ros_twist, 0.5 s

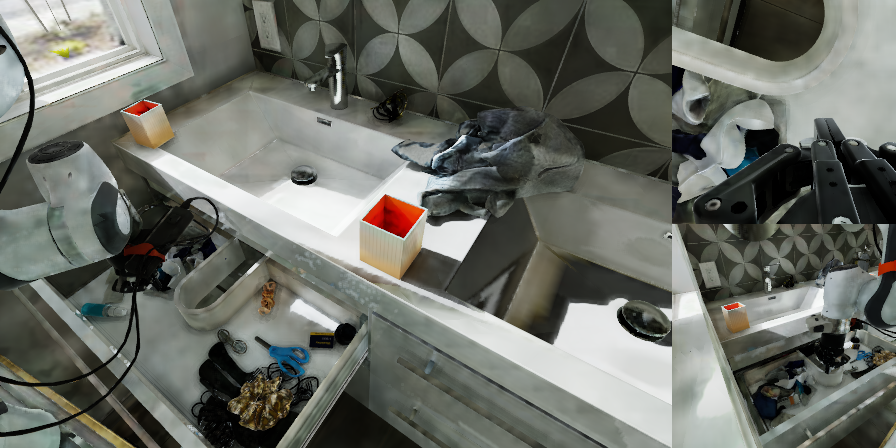R 319 70 -149, 4 6 -100, -98 -18 -5, 0. Camera 111 -489 444, 62 35 -71, 44 -89 -5

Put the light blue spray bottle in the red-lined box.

twist: {linear: {x: -0.027, y: 0.114, z: -0.009}, angular: {x: 0.12, y: 0.20, z: 0.16}}
gripper: {position: 0.029}
